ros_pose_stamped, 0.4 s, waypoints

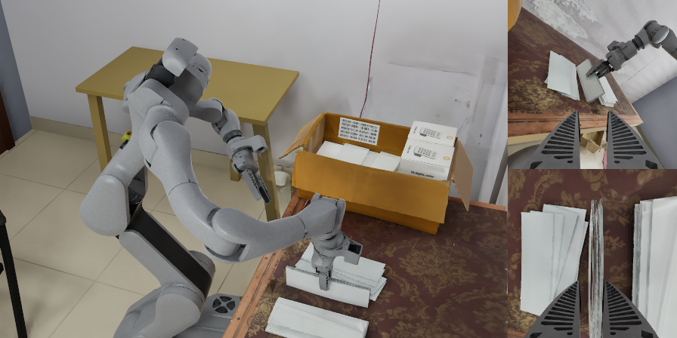R 460 -109 63, 3 22 -97, -17 -96 -23, 40. L 222 138 156, 53 -76 -37, -43 -62 66, 49. Base. Camera 477 -1348 1301, -15 81 -56, 98 19 0
right_pose: {position: {x: 0.4598, y: -0.1088, z: 0.0632}, orientation: {x: -0.990, y: 0.086, z: -0.006, w: 0.114}}
right_gripper: {position: 0.0395}
left_pose: {position: {x: 0.2219, y: 0.1380, z: 0.1558}, orientation: {x: 0.825, y: -0.071, z: 0.359, w: 0.430}}
left_gripper: {position: 0.0489}
base: {forward: 0.0000, left: 0.0000, turn_left: 0.000}

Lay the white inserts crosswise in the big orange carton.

right_pose: {position: {x: 0.4611, y: -0.1111, z: 0.0570}, orientation: {x: -0.990, y: 0.085, z: -0.008, w: 0.109}}
right_gripper: {position: 0.0401}
left_pose: {position: {x: 0.2219, y: 0.1380, z: 0.1556}, orientation: {x: 0.825, y: -0.071, z: 0.359, w: 0.430}}
left_gripper: {position: 0.0497}
base: {forward: -0.0001, left: 0.0002, turn_left: -0.001}
